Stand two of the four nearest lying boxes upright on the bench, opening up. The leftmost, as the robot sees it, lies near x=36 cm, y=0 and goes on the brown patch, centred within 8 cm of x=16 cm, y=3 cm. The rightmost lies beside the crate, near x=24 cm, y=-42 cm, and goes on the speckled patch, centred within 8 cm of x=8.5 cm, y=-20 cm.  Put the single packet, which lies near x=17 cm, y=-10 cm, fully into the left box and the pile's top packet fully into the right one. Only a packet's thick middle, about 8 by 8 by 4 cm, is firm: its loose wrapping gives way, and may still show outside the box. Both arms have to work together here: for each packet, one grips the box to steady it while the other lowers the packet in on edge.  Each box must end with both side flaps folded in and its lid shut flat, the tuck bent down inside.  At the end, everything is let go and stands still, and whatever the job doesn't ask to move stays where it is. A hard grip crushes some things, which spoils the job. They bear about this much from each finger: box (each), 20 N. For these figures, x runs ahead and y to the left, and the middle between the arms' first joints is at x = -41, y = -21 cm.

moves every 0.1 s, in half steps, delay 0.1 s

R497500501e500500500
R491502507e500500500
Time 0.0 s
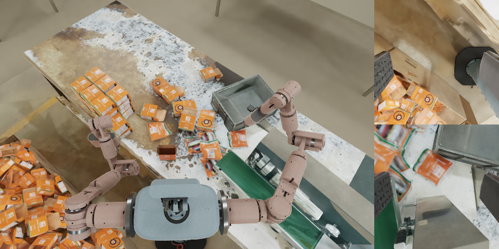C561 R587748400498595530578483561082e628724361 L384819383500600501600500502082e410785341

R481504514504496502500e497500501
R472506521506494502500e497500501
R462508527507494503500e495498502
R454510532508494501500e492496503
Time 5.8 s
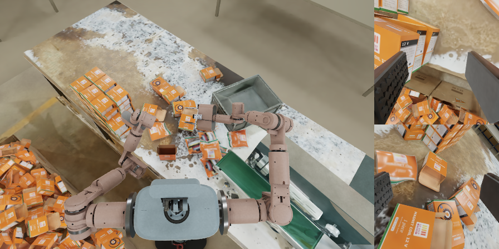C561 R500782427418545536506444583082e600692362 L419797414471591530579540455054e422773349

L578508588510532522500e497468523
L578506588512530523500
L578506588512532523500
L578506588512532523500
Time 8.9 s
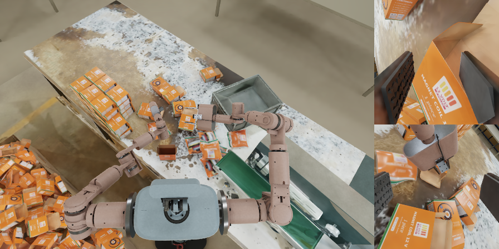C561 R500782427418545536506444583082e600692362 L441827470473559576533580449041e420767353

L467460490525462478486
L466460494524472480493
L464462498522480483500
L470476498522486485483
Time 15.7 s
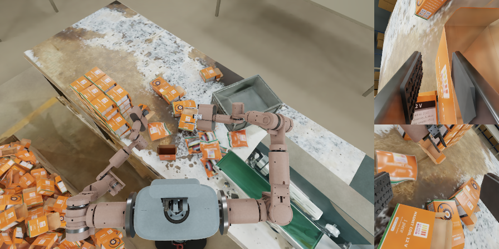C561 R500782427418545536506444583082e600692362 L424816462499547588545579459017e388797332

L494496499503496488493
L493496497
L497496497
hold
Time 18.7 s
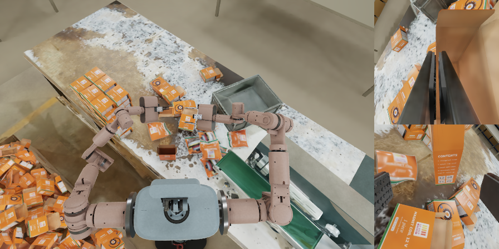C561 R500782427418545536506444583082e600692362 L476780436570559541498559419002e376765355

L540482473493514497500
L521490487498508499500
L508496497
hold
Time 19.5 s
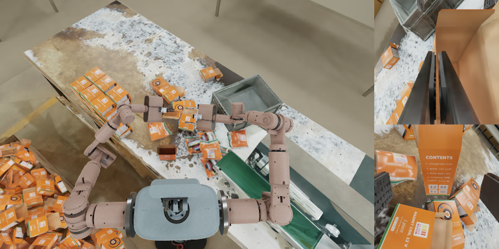C561 R500783428419546537506444583071e597693363 L481778432573559534493556418002e379762357

R438534528501500498492
R440534522
R459524515
R473518508
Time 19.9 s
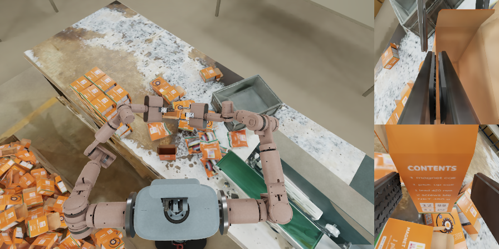C561 R488788433419546537507444583064e588699366 L481778432573559534493556418002e379762357

R486508503
R496502500
hold
hold
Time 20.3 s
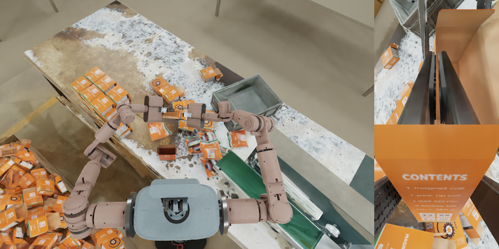C561 R486790434419546537506444583063e585701366 L481778432573559534493556418002e379762357

hold
R500502500500502500479
R500502500500502500479
R500500500500500500492
hold
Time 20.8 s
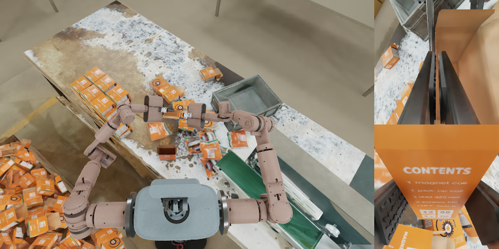C561 R487790434420546538506444582046e585701366 L481777433573559534493556418002e379762357

hold
hold
R498500499500500500506
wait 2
R500500500500500500508 L500500500500500500517
L500500500500500500517
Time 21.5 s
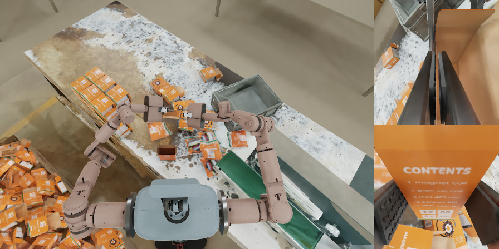C561 R487790434420546538506444582046e585701366 L481777433573559534493556418012e379762357

L501500498500500500506
hold
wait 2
L478484491
L458466482
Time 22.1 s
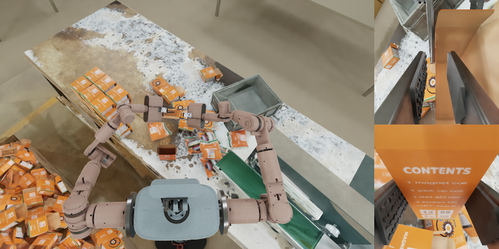C561 R487790434420546538506444582046e585701366 L480777431574559534493556417018e377761357

L427464482480482496500
L407464484460464492500
L394476494444448489500
L389486500431436488500e478480499
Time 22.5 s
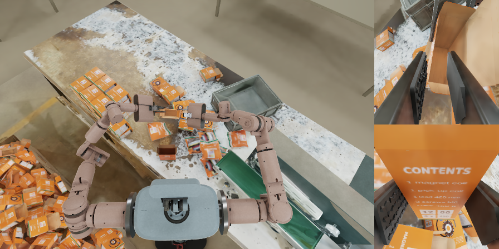C561 R487790434420546538506444582046e585701366 L463770428569564534518530406018e370758356

L410506501432430486540e498496499
L434520498435424485540
L457538495438422487540
L467548495442422488525
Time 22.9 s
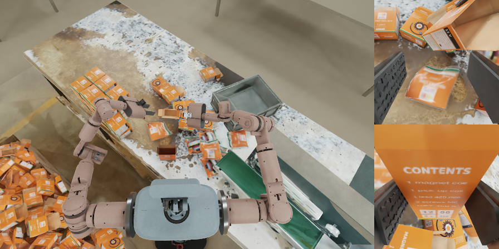C561 R487790434420546538506444582046e585701366 L448772428558574534564485424066e369757356

L473552493442422488508
Re510506502 L473552491442420488500e552522505
Re510506502 L475552493442420488500e559522505
L478552491440420487500
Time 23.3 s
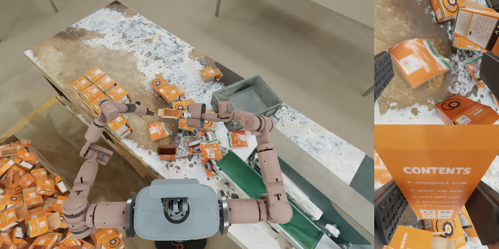C561 R486790435420546538506444582046e586701366 L440785426544585530589454498082e377761357

L483554493446418488500
L491560496451414492500
L499564497458412497500
L505568498461408501500e579526494
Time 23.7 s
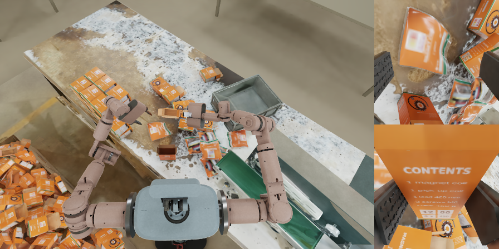C561 R486790435420546538507443582046e586701366 L437797426533592522562461569082e388764357

L510570498462408501500e581520493
L515572496462408501500
L512566497465414500500
L511558496468420499500
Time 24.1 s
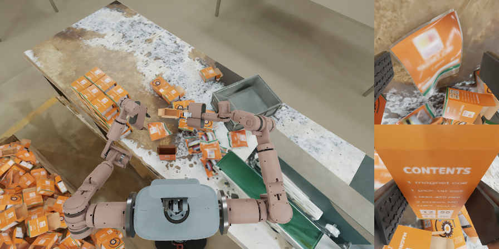C561 R486790435420546538507444582046e586701366 L438812425520597513500487599082e402765357

L507544499476442501500
L506528501485464500500
L504510502494482499500e495486507
Le487492505
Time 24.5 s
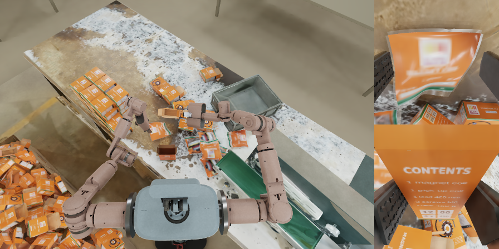C561 R486790435420546538507444582046e586701366 L439819424517598506469500595082e407763357

hold
hold
hold
hold
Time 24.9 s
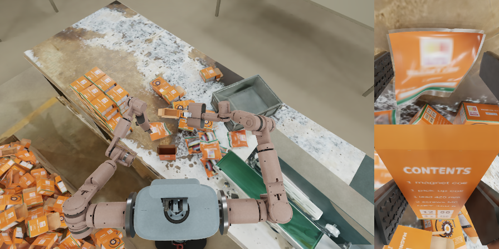C561 R486790435420546538507444582046e586701366 L440819424517598506469500595082e406763357

L502516501
L506534502
L510544502500502500500
L511552500e492506499
L508540501497502501500e486500503
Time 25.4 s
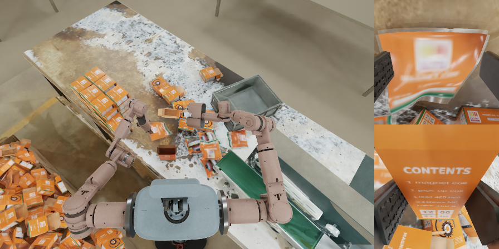C561 R486790435420546538507444582046e586701366 L442826426517598507469499595082e406764357

L502528501
L500512500
hold
hold
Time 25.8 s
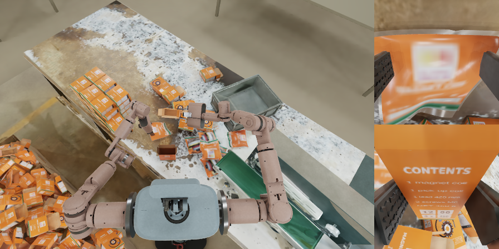C561 R486790435420546538507444582046e586701366 L442830426516599505470500595082e405764357

hold
L501506498500502500500
L501512498
L502514501
L503516499
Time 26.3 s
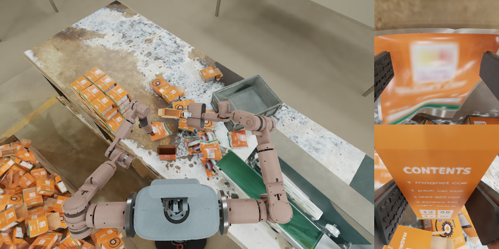C561 R486790435420546538507444582046e586701366 L442832426516598505470500596082e405764357

L503516499e482502501
L502518501e481500503
L496514500
L498508499
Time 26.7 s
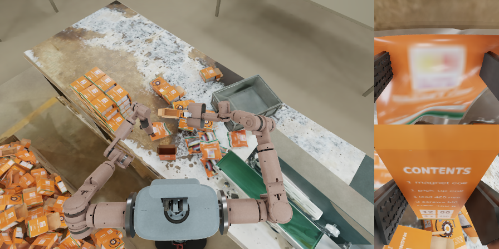C561 R486790435420546538507444582046e586701366 L443835426517598505471500596082e403764357

hold
hold
hold
hold
L500502500500502500492
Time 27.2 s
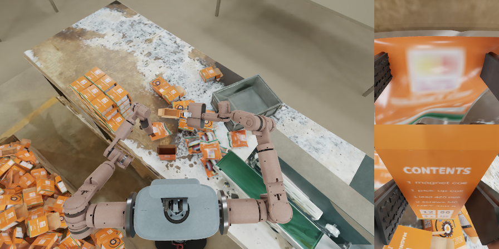C561 R486790435420546538507444582046e586701366 L443835426517598505471500596082e403765357

L500502500500502500492
hold
hold
Le486498503
L500500500500500500506e486498503
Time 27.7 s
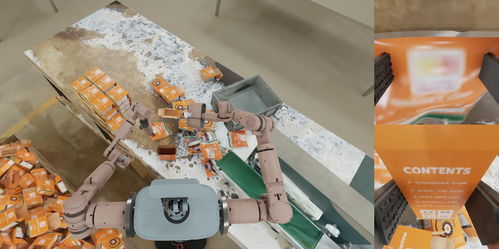C561 R486790435420546538507444582046e586701366 L443836426516599505471500596078e403764357

hold
hold
L500480500
L500462500
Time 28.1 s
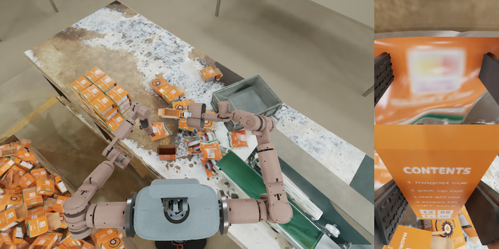C561 R486790435420546538507444582046e586701366 L442835425516599504471500596078e402763358

L500444500
L501428503
L503428503
L501436503
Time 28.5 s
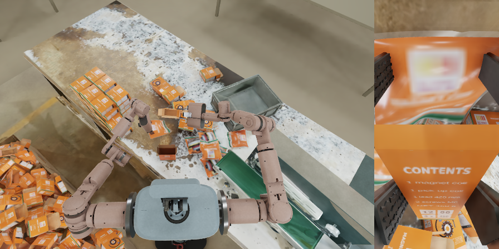C561 R486790435420546538507444582046e586701366 L442824425516599504471501596078e402760360

L501452503
L502466501
L502482501
L502494501e488496503
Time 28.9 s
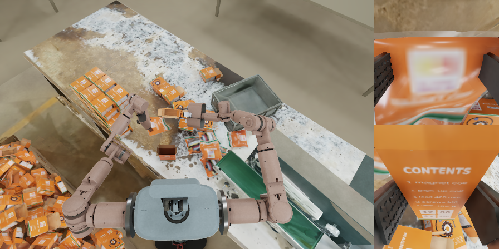C561 R486790435420546538507444582046e586701366 L442816425515599504471500596078e401755361

Le487498501
hold
hold
hold
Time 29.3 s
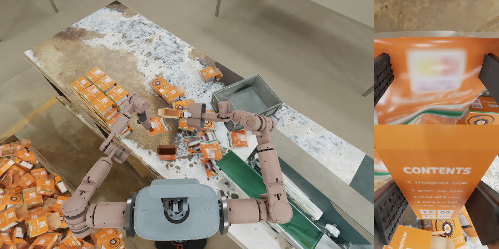C561 R486790435420546538507444582046e586701366 L443815425516599504471501596078e401754362

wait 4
L495488511508522506500
L490476519519542512500
L487462529525558517500
L485458535528570521500
L482454538531572524500
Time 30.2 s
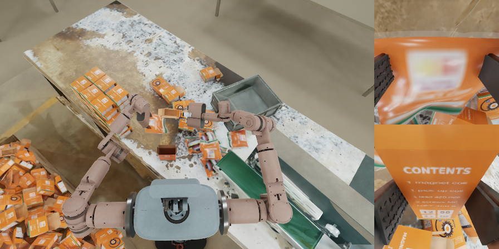C561 R486790435420546538507444582046e586701366 L441808431509598516515483597078e397752363

L482454538531574524500
L486454538529574523500
L490454539530572522500e470506498
L499454543532572522500e476510496
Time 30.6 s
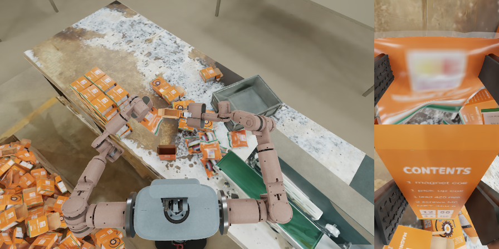C561 R486790435420546538507444582046e586701366 L438799439506594534569471567078e391750363

L506458542530570522500
L516456544530572522500
L522456546530572522500
L526454550530572522500e489494500
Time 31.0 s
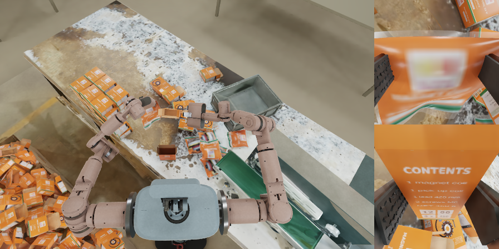C561 R486790435420546538507444582046e586701366 L441791447514587547595475520078e386749363

L527454549530572522500e497496501
R476520494489510504500 L529456545527566518500
R453542488479518508500e483540510 L524460541525562517500
R428562480469524511500 L514470532519544512500
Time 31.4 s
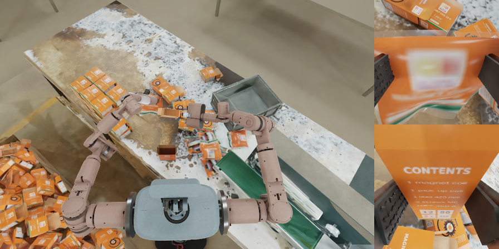C561 R483794434421547540514450585046e584706367 L448781458530579554590495457078e384746363

R413574476462530512500 L510478522512528507500e514494502
R408576471462530512500 L506490511505514504500e522508501
R410576472464528513500 L506496502
R416574473467526512500 L503520493
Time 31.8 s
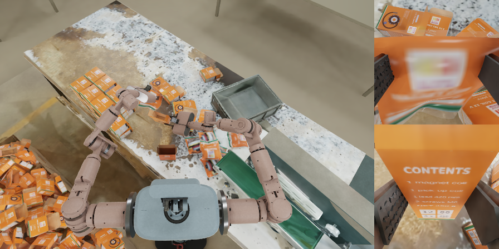C561 R465809429426551544536475590046e574721368 L449778461534577554585500447078e384746363

R420572473472522510500 L501540487503500499500
R428568476477520508500 L500558480503500497500e490574478
R432564475477516508500 L498574475503500497500e490586472
R450546479484510506500 L499580471
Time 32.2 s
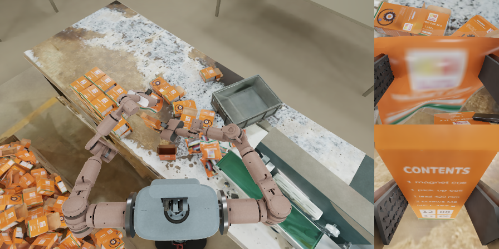C561 R451821426429554545550493586046e564736366 L450785458535575556584500446078e383754361

R463532484488508503500 L499578471503500497500
R482516492493504501500 L498572475
R495506496e508526497 L499568476503500497500
Re513522499 L499552482
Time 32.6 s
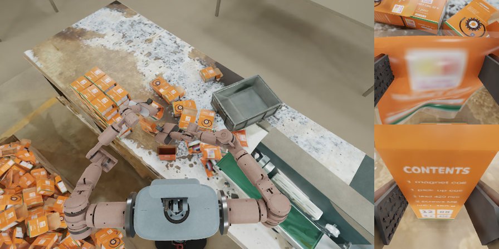C561 R445827423430556545554499584046e558743362 L450801452537573557584500446078e380768354

L499534487
L501516494e505520489
L501506498e507512494
hold
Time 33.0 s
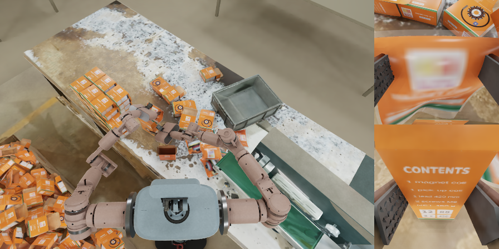C561 R445827424431556545555500584046e559745362 L449807450537573558585500447077e379774351

hold
R500502500
R500504500
R498504499
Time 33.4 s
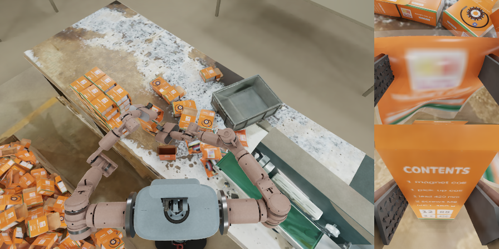C561 R445827424431556545554500584046e559746362 L449807450537573558585500447077e380774351

R500506500
R500506500e508524497
R500506500e511526496
R502506501
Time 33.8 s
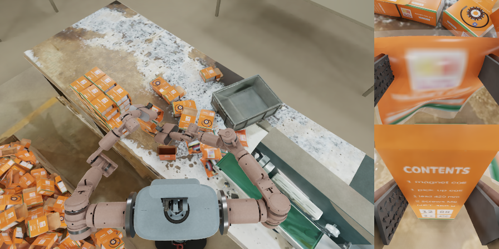C561 R445828423430556545554499584046e560748362 L449807450537573558585500447077e380774351

R502506501
R500506500
R500506500
R500500500
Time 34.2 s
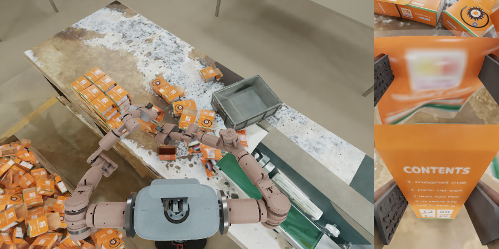C561 R444828423430555545554500584046e560750361 L449807450537573558585500447077e380775351

R500500500
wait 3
L490510487
L481518474
L479510472
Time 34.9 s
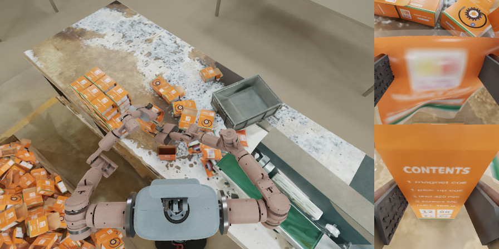C561 R444828423430556545554500584046e560750361 L448807448537572558584500446077e378776349

L481500472
L482492475498500504500
L482494475494500504500
L484492476488500508500
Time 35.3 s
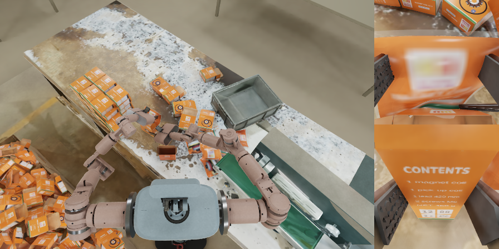C561 R444828423430556545554500584046e560750361 L444807442536574557584500446077e375776348

L484490476482500512500
L487492479485500511500
L488494482488500508500
L493496491494500504500
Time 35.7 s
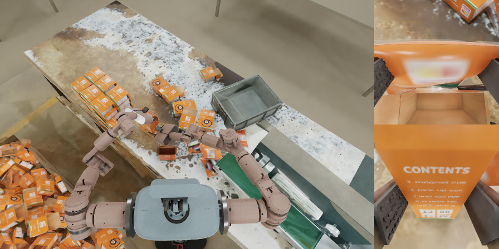C561 R444828422430556544553500585046e560750361 L441805438530582548585500447078e375772351

L497498497
hold
hold
L509476504
L521452507
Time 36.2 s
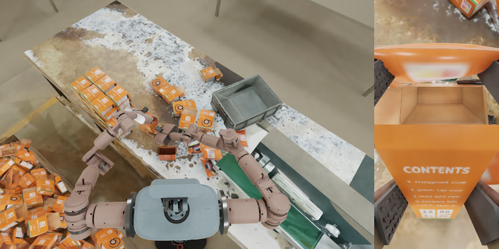C561 R444828422430556544553500585046e560750361 L441805437529583547585500447078e376768353

L518428508
L512416507
L508432508
L504450506
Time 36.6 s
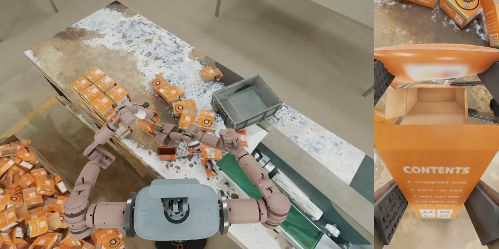C561 R444828423430556545554500584046e560750361 L444792439529583547584500447078e379762357

L502476501e513492506
L500492500e513502501
hold
hold
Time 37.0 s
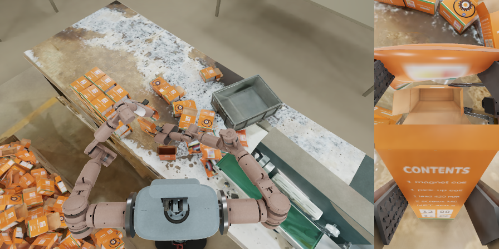C561 R444828423430556545554500584046e560750361 L444787439529583547585500447078e380760358

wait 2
L478494480503500497500
L457488458509500495500
L450496448506498496500
L456506444
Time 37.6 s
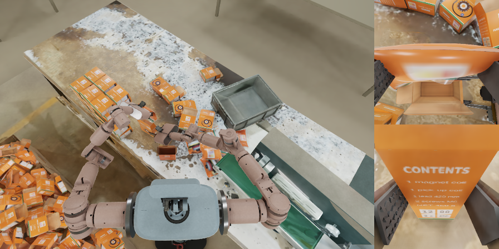C561 R444828423430556545554500584046e560750361 L438785432532580550585500447078e374764355

L469508454
L477508466
L493520491
L506534511
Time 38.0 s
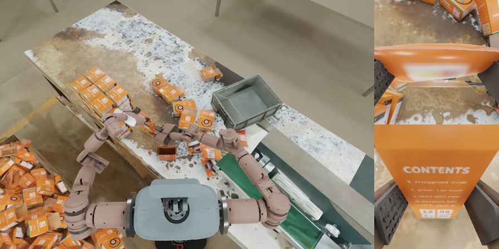C561 R444828423430556545554500584046e560750361 L434787425532580551585500447078e369769351

L509536515
L508534512e515524491
L517520496e522522494
L529510482
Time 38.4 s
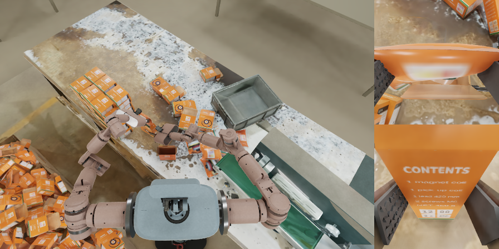C561 R444828423430556545554500584046e560750361 L435794427531581550585500447078e371772349

L529504482
L523502486
L500500500
L479500513
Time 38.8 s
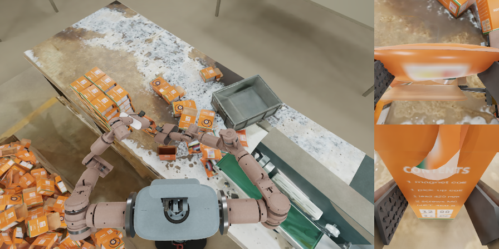C561 R444828423430556545554500584046e560750361 L440794425532580550585500447078e373774349

L479502513
L487502510
L496508505
L497514501
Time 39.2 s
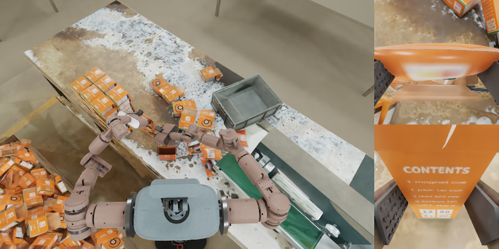C561 R444828423430556545554500584046e560750361 L437795427532580550585500447078e372774349

L498518499
L500520500
L502520501
L501518503
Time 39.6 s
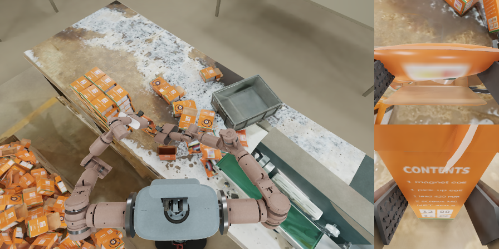C561 R444828423430556545554500584046e560750361 L437798427532580550585499447078e372776347

L500510500
hold
hold
hold
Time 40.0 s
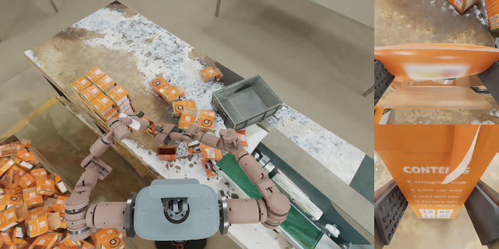C561 R444828423430556545554500584046e560750361 L437800427532580550585500447078e372776347

hold
L500512500497500503500
L500522500494500504500
L500532500485500509500
L501536498477500514500
L503532499473502517500
